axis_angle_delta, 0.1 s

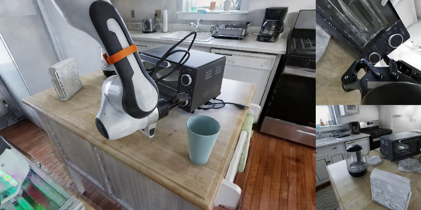R 529 -347 76, 94 -30 -15, -10 -69 72, 62. Camera -9 -562 415, 72 45 -53, 51 -86 -4

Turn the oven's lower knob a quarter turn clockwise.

position: 0.1 0.0 -0.3; rotation: -0.67 0.74 -0.01 0.7; gripper: 2.2
